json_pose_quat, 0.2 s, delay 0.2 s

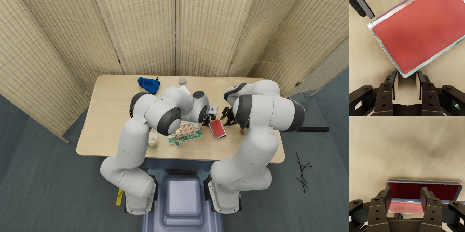R 405 -302 53, -9 40 -91, -96 -29 -3, 40. L 410 -195 23, -9 -29 -95, -96 29 0, 26. Camera -141 31 1173, 47 1 -88, -1 -100 -1
{"right": {"position": [0.405, -0.302, 0.053], "rotation": [0.137, -0.786, 0.580, 0.161], "gripper": 0.040}, "left": {"position": [0.410, -0.195, 0.023], "rotation": [0.120, 0.587, -0.795, 0.090], "gripper": 0.026}}

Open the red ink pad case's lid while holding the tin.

{"right": {"position": [0.402, -0.292, 0.065], "rotation": [0.134, -0.780, 0.585, 0.177]}, "left": {"position": [0.408, -0.201, 0.025], "rotation": [0.121, 0.586, -0.796, 0.092]}}
